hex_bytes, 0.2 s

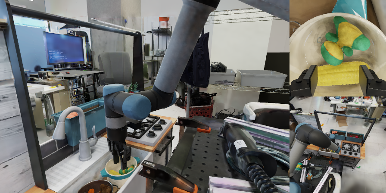R -97 409 567, 4 100 -3, 65 -5 -76, 46. Camera 502, 0 25 97, 100 0 0

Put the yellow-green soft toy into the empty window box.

7F87EC7F483E7E87AF74F
